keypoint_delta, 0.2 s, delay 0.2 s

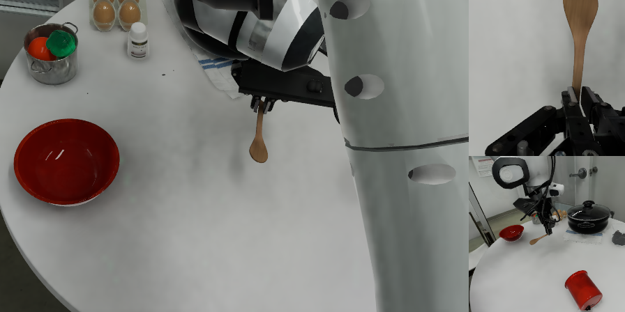R 157 737 623, -2 100 5, -100 -2 9, 9. Camera 862, 12 81 57, 99 -15 0

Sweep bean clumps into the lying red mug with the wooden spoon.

R353502457497497528515498527
